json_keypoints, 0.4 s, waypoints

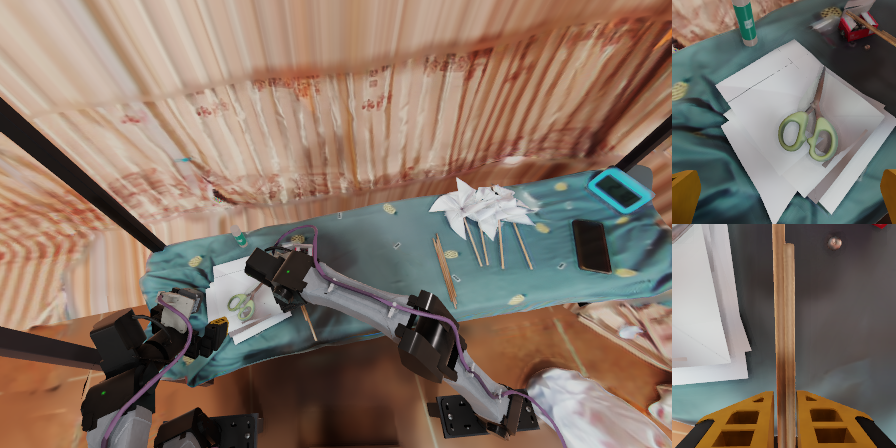R 286 102 76, 19 6 -98, 32 -95 0, 7. L 238 306 145, 69 -30 -66, -40 -92 0, 92. Camera 46 20 835, 50 -3 -87, -8 -100 -1
{"right": {"points": [263.0, 94.5, 193.8, 281.6, 115.3, 76.3, 290.3, 89.3, 76.3]}, "left": {"points": [155.7, 342.0, 225.0, 215.9, 255.1, 145.3, 260.4, 357.8, 145.5]}}

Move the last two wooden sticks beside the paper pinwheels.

{"right": {"points": [262.9, 94.9, 197.9, 283.7, 112.7, 80.7, 290.3, 93.8, 80.7]}, "left": {"points": [155.0, 342.3, 223.8, 215.0, 254.7, 144.4, 260.0, 358.1, 144.3]}}
